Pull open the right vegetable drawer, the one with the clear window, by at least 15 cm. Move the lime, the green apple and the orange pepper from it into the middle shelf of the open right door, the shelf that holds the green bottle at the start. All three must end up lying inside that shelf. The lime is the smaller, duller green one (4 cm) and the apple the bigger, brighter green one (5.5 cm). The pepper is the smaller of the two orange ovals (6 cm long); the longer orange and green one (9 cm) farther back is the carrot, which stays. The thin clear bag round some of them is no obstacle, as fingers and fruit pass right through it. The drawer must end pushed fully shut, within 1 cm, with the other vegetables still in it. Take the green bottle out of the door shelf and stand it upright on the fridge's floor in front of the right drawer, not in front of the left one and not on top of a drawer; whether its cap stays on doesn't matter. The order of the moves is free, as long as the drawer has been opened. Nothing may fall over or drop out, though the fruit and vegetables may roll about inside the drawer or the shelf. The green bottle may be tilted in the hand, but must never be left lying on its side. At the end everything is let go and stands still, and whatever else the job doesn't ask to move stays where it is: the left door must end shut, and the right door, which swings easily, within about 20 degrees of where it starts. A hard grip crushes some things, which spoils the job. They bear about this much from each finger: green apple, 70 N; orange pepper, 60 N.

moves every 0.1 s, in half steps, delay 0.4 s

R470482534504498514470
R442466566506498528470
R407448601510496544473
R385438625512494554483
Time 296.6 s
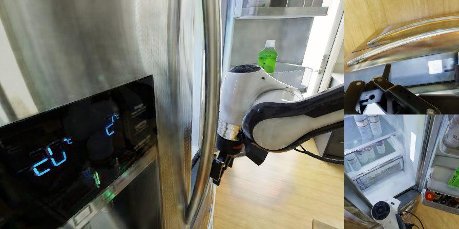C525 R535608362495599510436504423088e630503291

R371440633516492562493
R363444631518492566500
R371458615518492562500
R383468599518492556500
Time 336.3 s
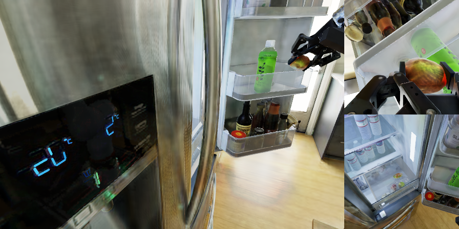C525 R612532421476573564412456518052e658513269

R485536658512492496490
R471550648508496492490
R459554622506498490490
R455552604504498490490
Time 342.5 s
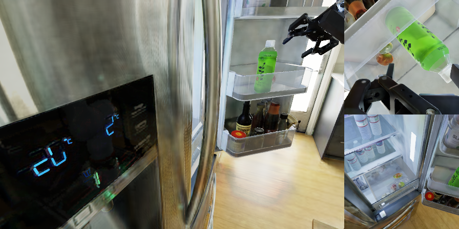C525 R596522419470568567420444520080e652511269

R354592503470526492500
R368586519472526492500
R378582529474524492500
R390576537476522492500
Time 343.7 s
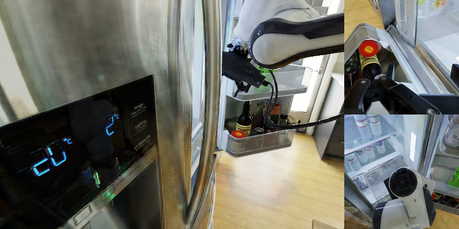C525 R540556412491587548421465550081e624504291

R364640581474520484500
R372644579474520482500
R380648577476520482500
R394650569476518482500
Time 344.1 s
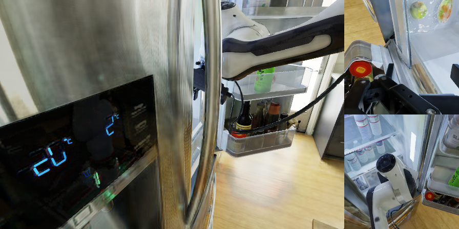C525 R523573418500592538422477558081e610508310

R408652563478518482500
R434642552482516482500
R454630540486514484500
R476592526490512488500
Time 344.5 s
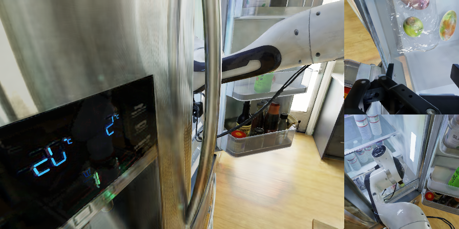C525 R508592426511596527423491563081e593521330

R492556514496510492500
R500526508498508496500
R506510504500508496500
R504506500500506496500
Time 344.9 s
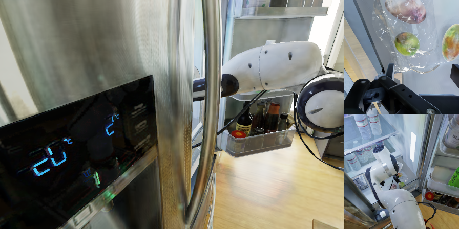C525 R501611431519597518425502566081e581537341

R506510500500506496500
R506512498498506496500
R506512498498506496500
R506512498498506496500
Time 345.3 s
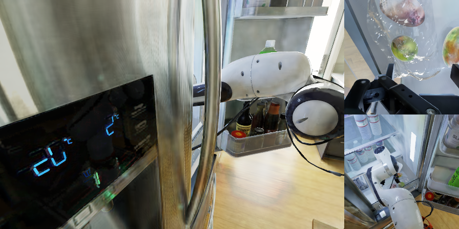C525 R500613432519597518426502567081e579542343

R504512498500506496500
R498512498
R494510498
R494508500
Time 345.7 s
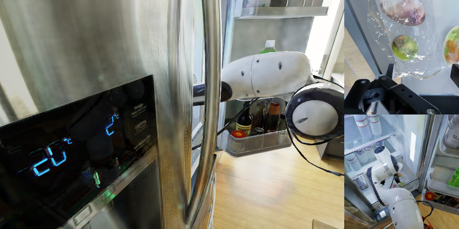C525 R501613432520596517426503567081e579542343

R496504502
hold
hold
hold
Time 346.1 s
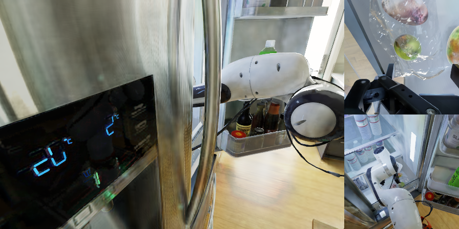C525 R501614431522596517427504569081e578542343

hold
hold
hold
hold
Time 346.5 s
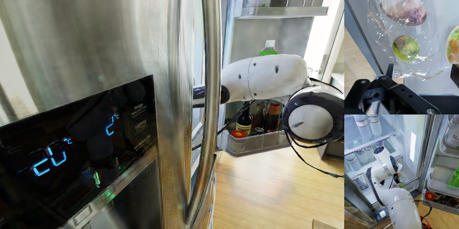C525 R501614432522596517428504569081e578543343

R506522498496518504500
R510544498494536508500
R518562500494548510500
R524574504492554510500
R532580502494550510500
R536586500494544508500
R536588498498528506500
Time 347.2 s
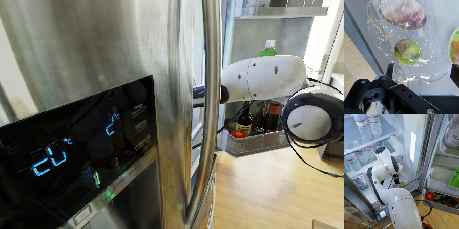C525 R502618431521597512437504578081e578544344

R532590496500514504500
R520568496502502502500
R508544494502496502500
R502520494
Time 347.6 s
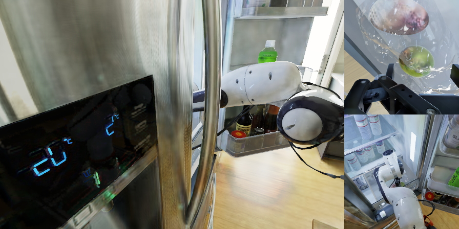C525 R507630431519598503456506589081e579547347

R500506498
hold
hold
R500500498504498502460
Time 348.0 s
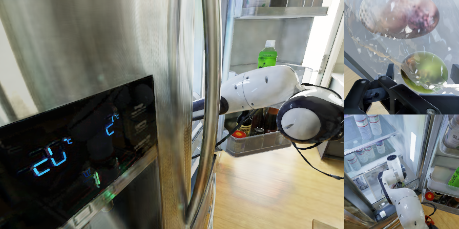C525 R509639431519598502457507590081e580547348

R502500498504498502460
R504500496502498500460
R506496496502498500460
R506494496502498500460
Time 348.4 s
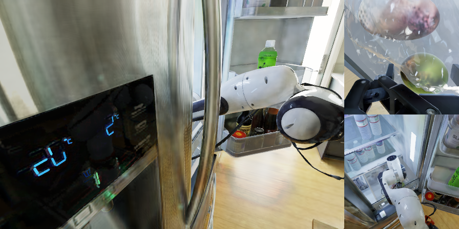C525 R509639431519598503457506590078e580547348

R506490496502498500460e504486494
R506490498502498500460
R506490498
R506492500
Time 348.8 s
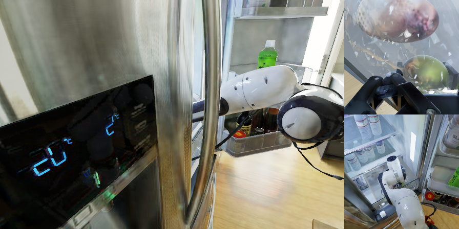C525 R508640431518598503456505590058e580546348

R506492500
R506492500
R506492500
R504494500
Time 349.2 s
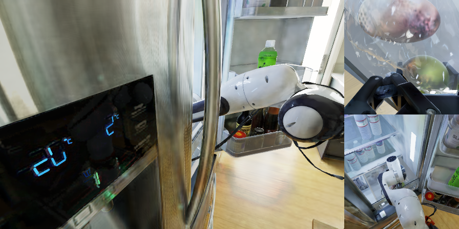C525 R508640431518598504456505590058e580546348

R502496500
hold
hold
hold
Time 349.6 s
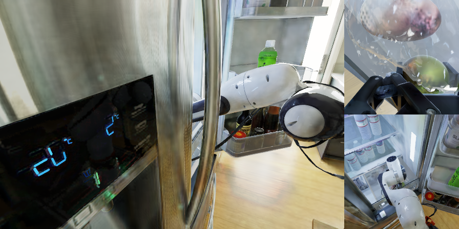C525 R509639431518598504456504590058e581545347

hold
hold
hold
R492466502
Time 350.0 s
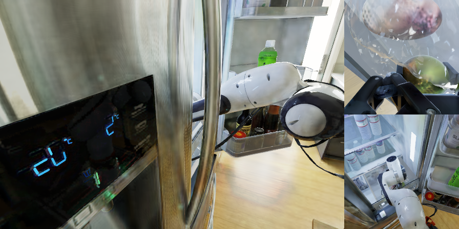C525 R509639431518598504455504589058e581544347

R484432500
R476400500
R470380496502498500490
R466376492504496502490
R464380490504494502490
R478380484506492504490
R488376480506490506490
R514376470508486506490
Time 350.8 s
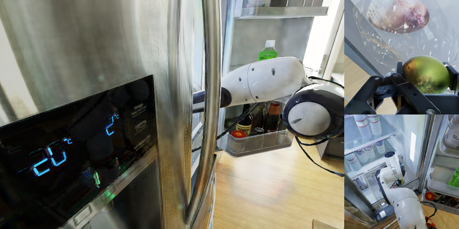C525 R505624431517598507454501589058e581542345

R536374456508484506490
R564378440510480508490
R582382431512478510490
R611386417514476512490
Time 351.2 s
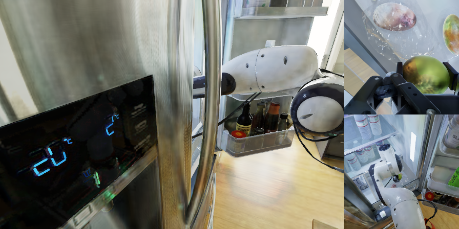C525 R502605430512598513450495586058e583535340

R631390405516474512490
R647398395518472512490
R655404391518472512490
R659412395520472512490
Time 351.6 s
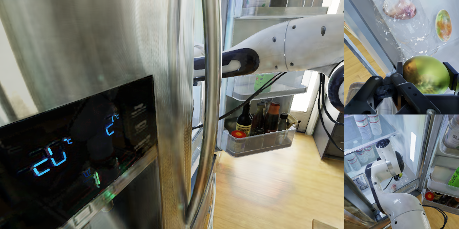C525 R509586425506597521441486580058e594520329

R659418403520474514490
R658424419522474514490
R656426431522474512490
R648430449522476512490
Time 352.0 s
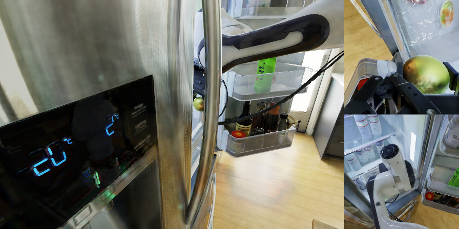C525 R529569414497595531432475569058e614507307

R638430461522476512490e613530381
R626434479520478510490e597534405
R614438491520478510490
R612436509520478510490
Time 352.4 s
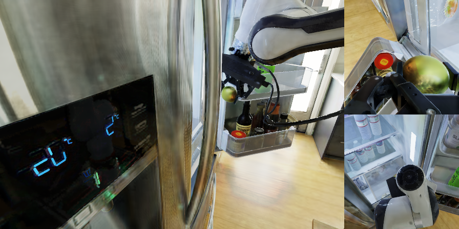C525 R553556405488591541425465556058e632504284

R614432523522478508490
R624426541524476508490
R632420557526476508490
R632422575526476508490
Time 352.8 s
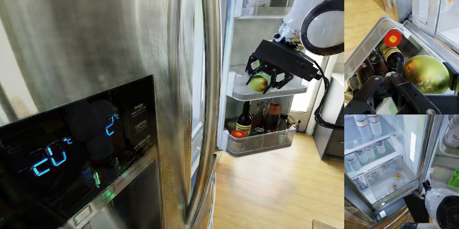C525 R574546404480585548422456544058e645508271

R627424589526476506490
R611430605526478506490
R597432619526478504490
R569448632522482504490
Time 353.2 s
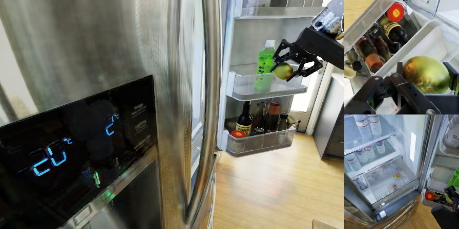C525 R596537411471578556419449530058e655513267

R551462642520484502490
R523486652516486498490
R505506660514486496490
R481528652510490494490
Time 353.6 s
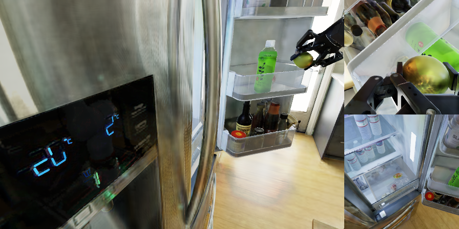C525 R615531425462569562419443514058e662514272

R465542642506492494490
R451546616502496492490
R447544594500498490490e417472593
R452536576498500490490
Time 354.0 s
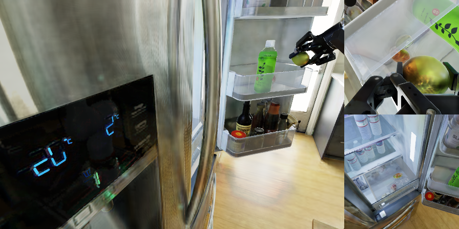C525 R619535443456564563420440504058e663512286

R460536568498500492490
R470528562500502492490
R472516560504502494490
R480494548506502494490
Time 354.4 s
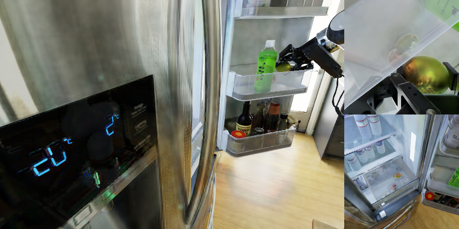C525 R611547455454565560419441502058e657509299

R484484536506502496490
R488488524504502494490
R490490518
R492490516
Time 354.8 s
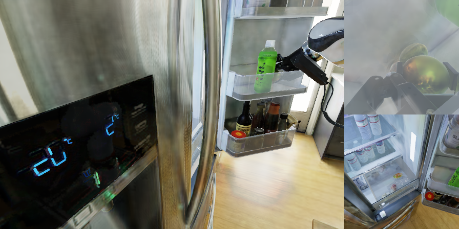C525 R608554461455566560418442503058e652507306

R492492514
R492492514500500496518
R494492510500500496518
R496494506500500498518
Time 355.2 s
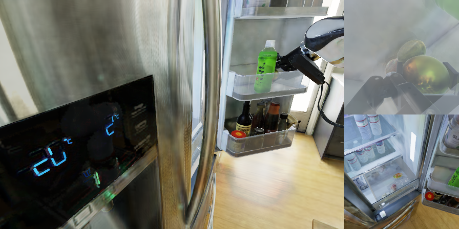C525 R608553463455566561418442503058e650507307

R500494502500500500518
R502492498500500502509
R502488498
R502490496
